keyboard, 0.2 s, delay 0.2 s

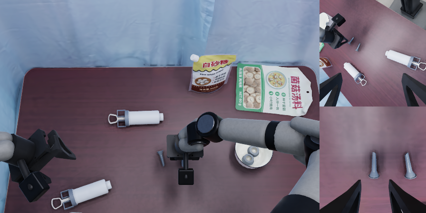R 71 1092 303, 1 100 0, -100 1 0, 37. L -223 811 195, 55 83 -10, -72 41 -56, 78. Camera 1166, 0 92 39, 100 0 0

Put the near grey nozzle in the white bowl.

R> d1 f25
